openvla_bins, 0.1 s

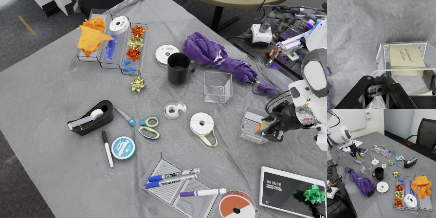R 333 59 783, -30 29 91, -46 79 -40, 49. Camera 777, 0 -46 -89

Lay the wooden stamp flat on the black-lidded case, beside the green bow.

129 124 123 128 128 128 26
